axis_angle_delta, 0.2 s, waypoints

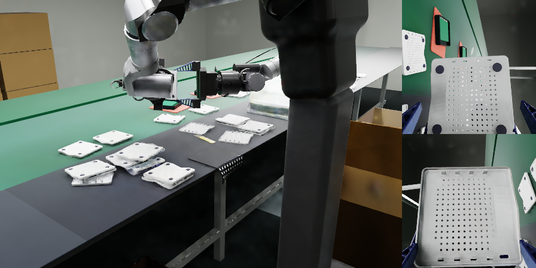R 430 76 174, 64 77 3, -6 9 -99, 100. L 455 120 182, 64 -74 -19, 7 -19 98, 102. Camera -445 1022 454, 59 -73 -34, -78 -63 0

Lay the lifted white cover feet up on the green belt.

right rotation: 0.71 0.38 0.59 0.2; gripper: 8.9
left position: 0.1 -1.6 0.1; rotation: 0.56 -0.60 0.58 0.8; gripper: 10.3
